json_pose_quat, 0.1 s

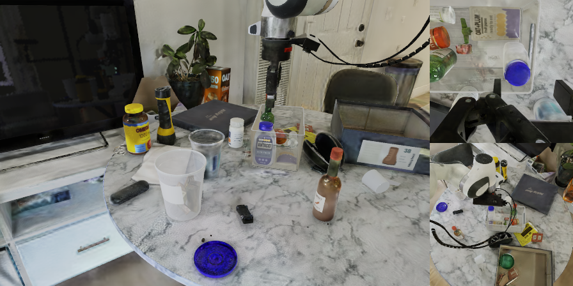R 627 3 210, -1 0 -100, -57 82 1, 63. Camera 149 607 458, 69 -57 -45, -64 -77 0
{"arm": {"position": [0.627, 0.003, 0.210], "rotation": [0.004, 0.300, -0.954, -0.003], "gripper": 0.063}}

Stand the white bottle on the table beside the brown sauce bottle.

{"arm": {"position": [0.640, 0.005, 0.159], "rotation": [-0.006, 0.295, -0.955, 0.002], "gripper": 0.062}}
